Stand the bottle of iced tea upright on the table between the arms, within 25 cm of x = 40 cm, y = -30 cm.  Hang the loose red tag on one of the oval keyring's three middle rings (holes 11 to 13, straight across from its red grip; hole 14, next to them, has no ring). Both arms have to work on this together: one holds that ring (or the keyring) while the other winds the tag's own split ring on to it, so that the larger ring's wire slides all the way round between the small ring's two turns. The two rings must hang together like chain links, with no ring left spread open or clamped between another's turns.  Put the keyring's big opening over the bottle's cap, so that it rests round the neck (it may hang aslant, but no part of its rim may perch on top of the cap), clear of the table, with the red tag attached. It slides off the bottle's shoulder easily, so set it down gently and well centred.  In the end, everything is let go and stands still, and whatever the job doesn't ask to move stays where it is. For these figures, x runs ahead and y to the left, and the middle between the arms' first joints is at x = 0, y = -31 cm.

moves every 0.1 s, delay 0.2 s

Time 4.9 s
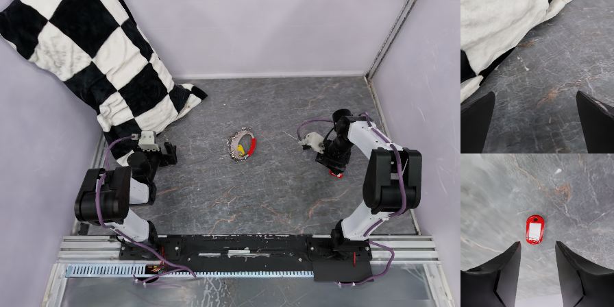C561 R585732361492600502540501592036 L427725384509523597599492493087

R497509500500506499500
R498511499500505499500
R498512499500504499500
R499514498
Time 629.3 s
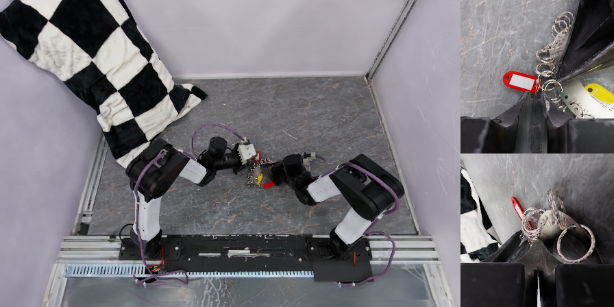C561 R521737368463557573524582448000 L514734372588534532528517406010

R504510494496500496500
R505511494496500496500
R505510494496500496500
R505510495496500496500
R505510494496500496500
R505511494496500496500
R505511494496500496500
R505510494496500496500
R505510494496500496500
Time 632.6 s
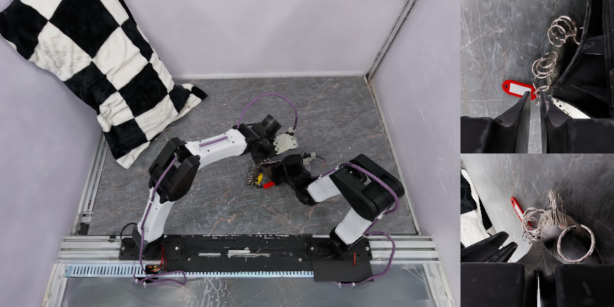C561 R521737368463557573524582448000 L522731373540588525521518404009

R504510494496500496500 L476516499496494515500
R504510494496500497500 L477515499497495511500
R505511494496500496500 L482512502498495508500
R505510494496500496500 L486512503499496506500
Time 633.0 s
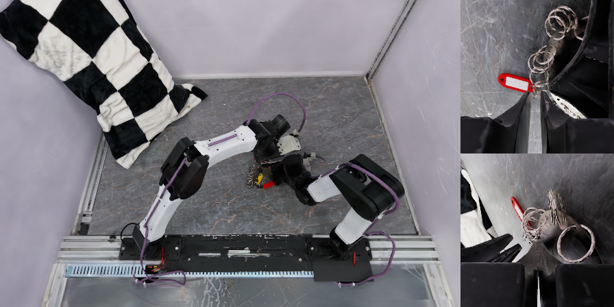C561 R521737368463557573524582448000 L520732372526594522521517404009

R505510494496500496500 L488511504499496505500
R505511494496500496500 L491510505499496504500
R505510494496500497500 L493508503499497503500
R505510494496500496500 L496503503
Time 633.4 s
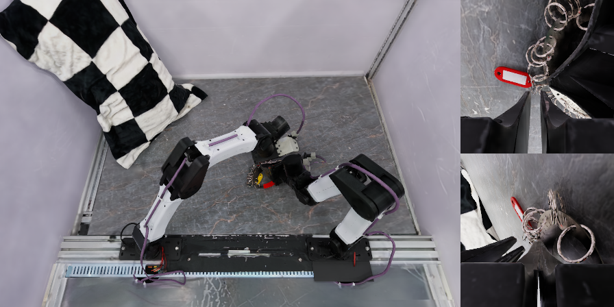C561 R521737368463557573524582448000 L518733371522595522521517404009

R505510494496500496500 L498499503
R504510494496500497500 L499497503
R505511494496500496500 L500497503
R505511494496500496500 L501497502
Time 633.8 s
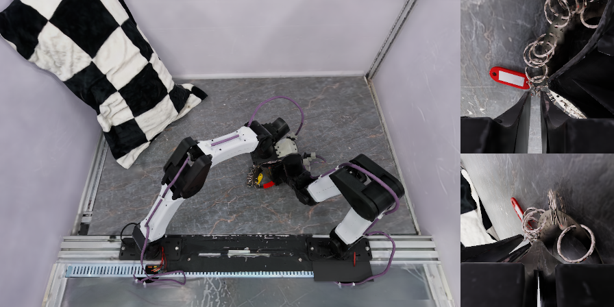C561 R521737368463557573524582448000 L517736371519596521523516404009

R504511494496500496500 L501497501
R505510494496500496500 L501498500
R505510494496500497500
R505511494496500496500
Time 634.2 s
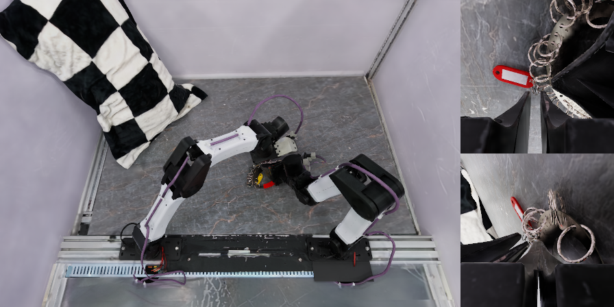C561 R521737368463557573524582448000 L517735372519596521523517404009

R505511494496500496500 L501500500504501500500
R504510494496500496500 L501500500507501501500
R505510494496500496500 L502501500510501502500
R505511494496500497500 L502499500513501502500
R505511494496500496500 L506495499511501500500
R505510494496500496500 L507494500508501498500
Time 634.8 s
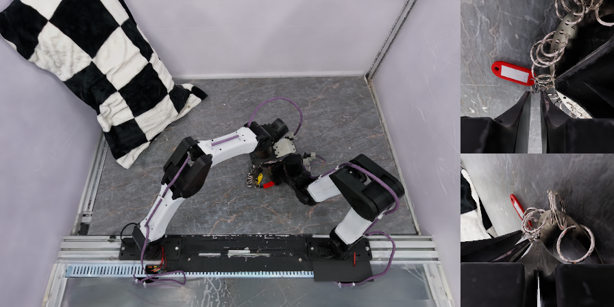C561 R521737368463557573524582448000 L515737372516595525523521405009

R504510494496500497500 L506495499505501498500
R505510494496500496500 L506496499504502498500
R505511494496500496500 L506496499503502498500
R504510494496500496500 L506496499503502498500
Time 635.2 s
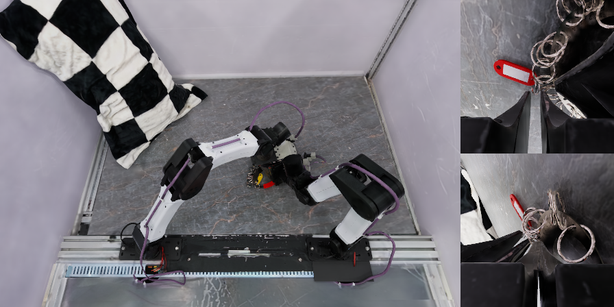C561 R521737368463557573524582448000 L515737372515594530523526406009

R505510494496500497500 L505496499503502498500
R505510494496500497500 L505496499502502498500
R505510494496500496500 L505497499
R504510494496500496500 L503497499
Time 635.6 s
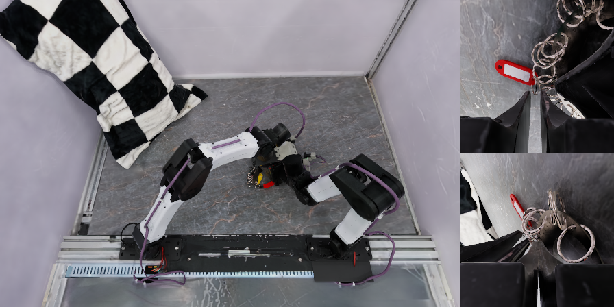C561 R521737368463557573524582448000 L516736372515593532523528407009

R504510494496500496500 L502497500
R505510494496500496500 L501498500
R505510494496500497500 L501498500
R505510494496500496500
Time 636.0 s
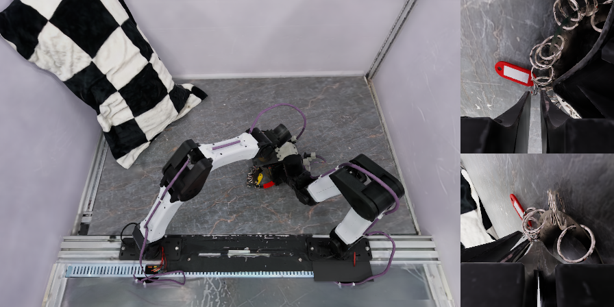C561 R521737368463557573524582448000 L516736372516593533522529407009

R505510494496500496500
R504510494496500496500
R505510494496500497500
R505510494496500497500 L499499500499499500495
R505510494496500497500 L499499500499499500495
R504510494496500496500 L499499500500499500495
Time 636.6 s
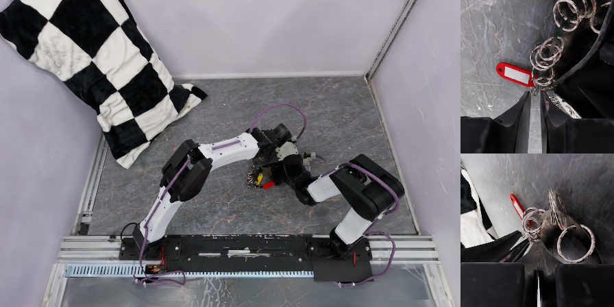C561 R521737368463557573524582448000 L517736372517593533522529407008

R504511493496500496500 L498500501
R504511494496500497500 L498500501
R505511494496500496500 L498500502
R505510495496500496500 L498500501500499501504
R504510494496500496500 L498500501
R505511494496500496500
R505510494496500497500
R505510495496500497500
R505510494496500496500
R504511494496500496500
R504510494496500496500
R504510494496500497500
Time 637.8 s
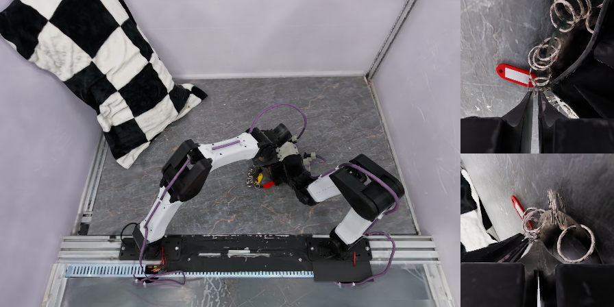C561 R521737368463557573524582448000 L517736372517593532522528407004

R505511494496500497500
R505510494496500496500
R504510494496500496500
R504511494496500496500
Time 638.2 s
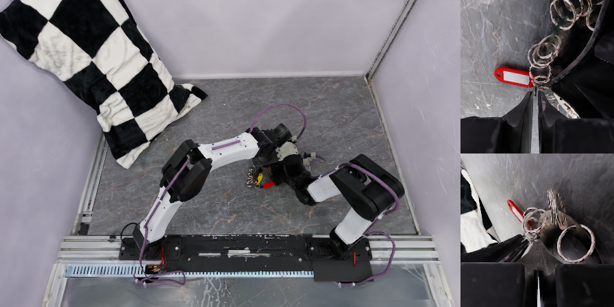C561 R521737368463557573524582448000 L517735372517593532522528407004

R505510494496500497500
R505510495496500497500
R505510494496500496500
R504511494496500496500
R504510494496500497500
R505511494496500496500 L501501501500501496500
R505510494496500496500 L500500501500502493500
R504510494496500496500 L501500500500503489500
R505510494496500497500 L499499499499504486500
R505511494496500496500 L499498499498505484500
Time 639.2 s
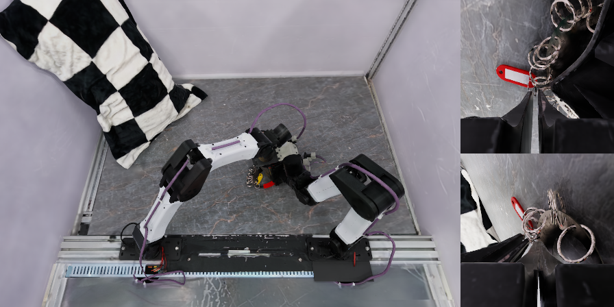C561 R521737368463557573524582448000 L517736372518593533523529407004

R505510494496500496500 L501498500498506483500
R504510494496500496500 L502498500499506482500
R505510494496500497500 L502498500499506482500
R505511494496500496500 L502498501499506482500
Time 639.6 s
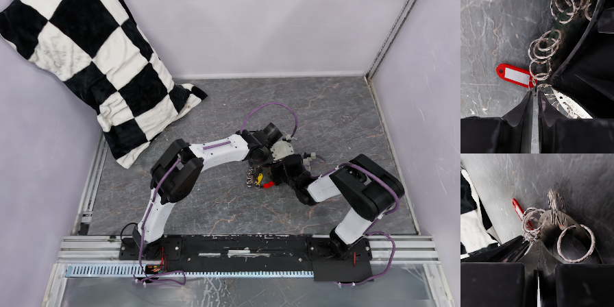C561 R521737368463557573524582448000 L516736371530590531524525406004

R505511494496500496500 L503498501499506482500
R504510494496500497500 L503498501500506482500
R505510494496500496500 L503497501500506483500
R505510494496500496500 L503497501501505487500
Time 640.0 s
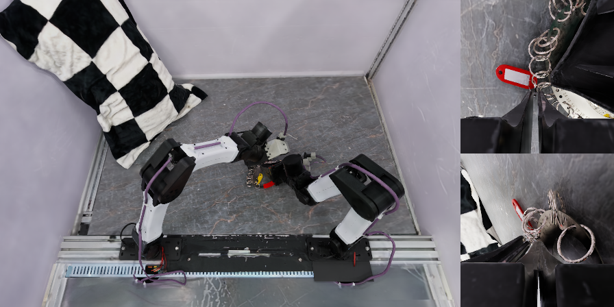C561 R521737368463557573524582448000 L515735371544585529525520405004

R504511494496500496500 L503498501501504491500
R505511494496500497500 L503498501501503494500
R505510494496500497500 L503498501501503495500
R505511494496500496500 L503498501501503495500
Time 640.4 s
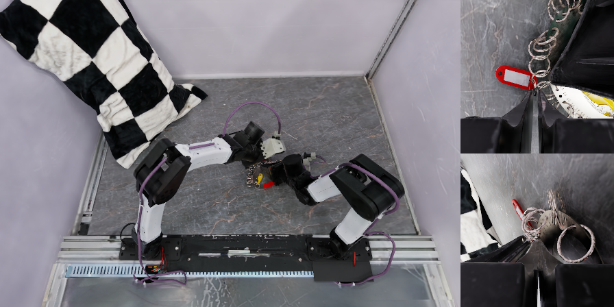C561 R521737368463557573524582448000 L515735371551581528525517405004

R504511494496500496500 L503498501502503495500
R504510494496500496500 L503498501502503496500
R505510494496500497500 L503498501502502497500
R505510494496500497500 L503498501
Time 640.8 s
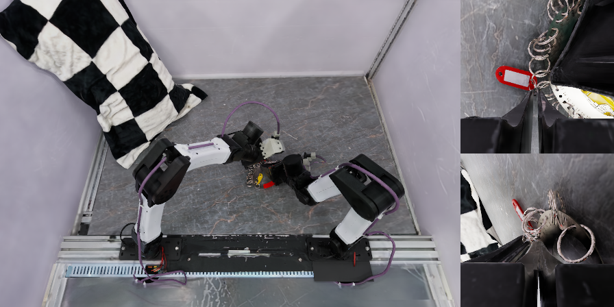C561 R521737368463557573524582448000 L515735371553580527524516404004

R505510494496500496500 L503498501
R504511494496500496500 L503498501
R504510494496500497500 L502499501
R505510494496500497500 L502499501
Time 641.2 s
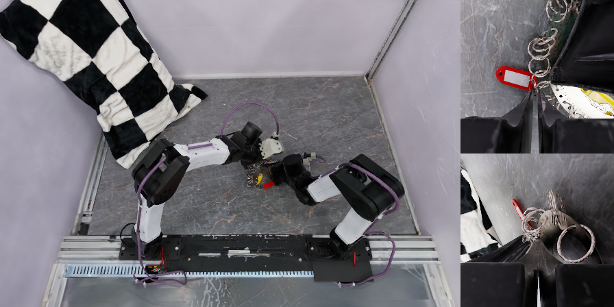C561 R521737368464557573524582448000 L515735371555579527523517404004

R505510494496500497500 L502499500
R504511494496500497500 L502499500
R503511493496499497500 L502499500
R503510493496499497500 L502499500
R504510493496500497500
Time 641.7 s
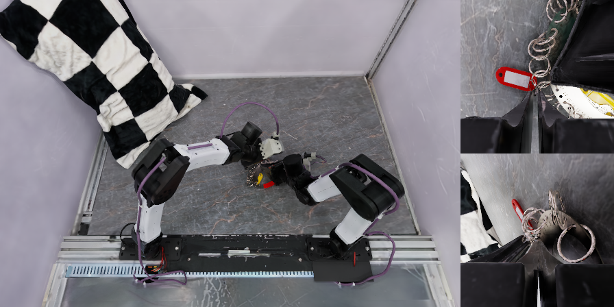C561 R522737368464557573524582448000 L516735371555579527523517404004

R504510493496499497500 L501499500500501496500
R504511493496499497500 L501499500500501492500
R504510494496500497500 L500499500501502488500
R503510493496499497500 L500499500501503485500
R503511493496499497500 L500498500501503483500
R504511493496499497500 L500499500501503483500
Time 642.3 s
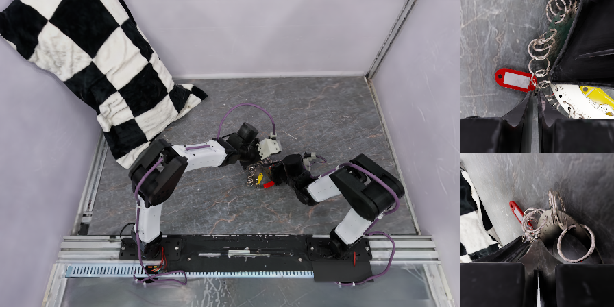C561 R522737369464557574524582448000 L515735371561574528523517404004

R503511493496499497500 L501499500501503483500
R503511493496499497500 L501499500501502483500
R503511493496499497500 L501499500501502482500
R503510493496499497500 L501499500500502482500
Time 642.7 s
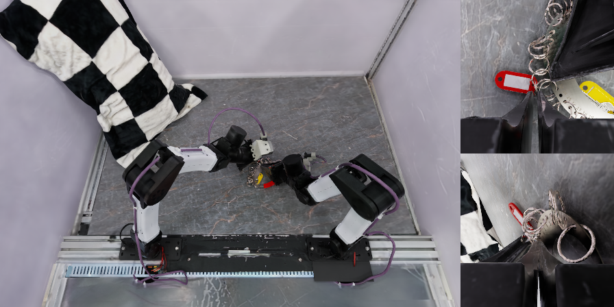C561 R522737369464557574524582448000 L515735371574562527523515404004

R503511493496499497500 L501499500500502482500
R503510493496499497500 L502499500500502482500
R503510493496499497500 L503500502500502483500
R503510493496499497500 L503500502500502484500
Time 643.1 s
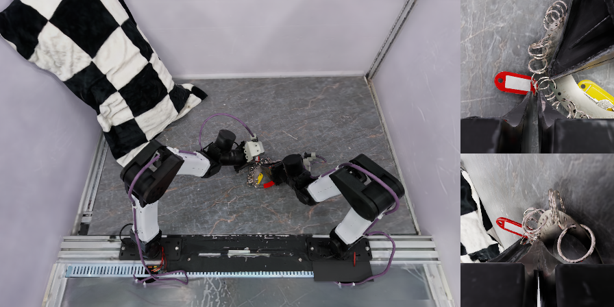C561 R522737369464557574524582448000 L514735371583548527523513404004

R503510493496499497500 L504500502500502488500
R503511493496499497500 L504500502500501492500
R503511493496499497500 L504500502500501496500
R503511493496499497500 L504500502
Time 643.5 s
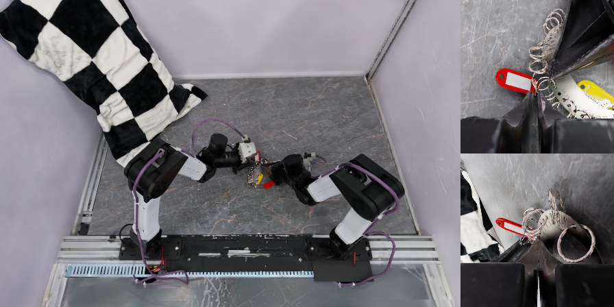C561 R522737369464557574524582448000 L514735371589537526524511403004

R503511493496499497500 L504501502
R503510493496499497500 L504501502
R503510493496499497500 L504500502
R503511493496499497500 L503500501
